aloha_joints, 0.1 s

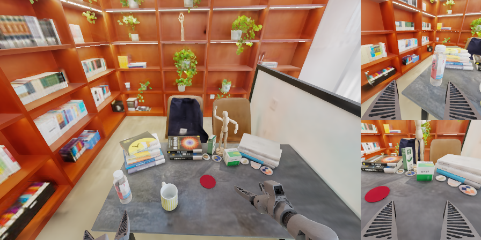R joints -84 -23 9 -118 22 -25 4, 506 -303 64, 86 12 -50, 14 -99 0, 119. L joints 114 0 16 -130 2 -7 40, 312 292 137, 81 47 -34, 50 -86 0, 119. Base. Camera 50 25 716, 86 1 -50, 0 -100 -1
[1.983, -0.004, 0.284, -2.264, 0.036, -0.129, 0.696, 0.99, -1.468, -0.409, 0.149, -2.064, 0.389, -0.438, 0.075, 0.99, 0.000, 0.000, 0.000]

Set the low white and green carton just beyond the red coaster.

[1.983, -0.004, 0.284, -2.264, 0.036, -0.129, 0.696, 0.99, -1.468, -0.409, 0.149, -2.064, 0.389, -0.438, 0.075, 0.99, 0.010, -0.001, 0.000]
